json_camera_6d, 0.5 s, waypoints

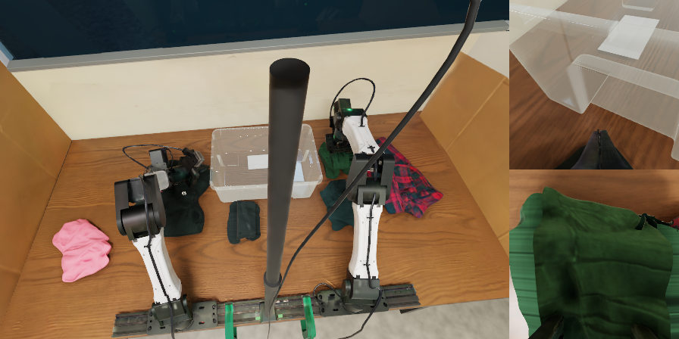R 325 -72 1065, 15 36 92, 99 -8 -13, 34. L -185 -7 1037, 75 -21 63, 54 74 -40, 0. Camera 925, -3 -56 -82
{"right": {"position": [0.325, -0.072, 1.065], "rotation": [-0.030, -0.929, 0.370, 0.988, -0.083, -0.128], "gripper": 0.034}, "left": {"position": [-0.185, -0.007, 1.037], "rotation": [0.381, -0.642, -0.665, 0.543, 0.738, -0.401], "gripper": 0.000}}

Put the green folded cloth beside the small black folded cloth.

{"right": {"position": [0.345, -0.104, 0.948], "rotation": [-0.030, -0.983, 0.179, 0.999, -0.034, -0.019], "gripper": 0.000}, "left": {"position": [-0.185, -0.007, 1.037], "rotation": [0.378, -0.643, -0.666, 0.548, 0.735, -0.399], "gripper": 0.000}}
